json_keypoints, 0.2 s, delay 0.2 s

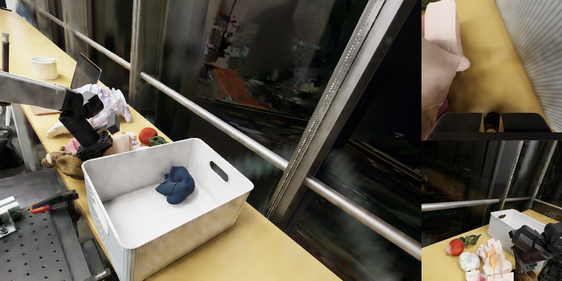R 428 232 47, 48 -25 -84, -32 -94 10, 0. Camera 281 -387 560, 62 62 -49, 77 -60 22
{"arm": {"points": [370.0, 262.4, 147.5, 431.3, 241.6, 46.0, 424.9, 222.7, 47.9]}}

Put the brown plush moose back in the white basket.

{"arm": {"points": [371.7, 260.0, 204.0, 431.5, 251.2, 98.6, 419.8, 214.7, 102.0]}}
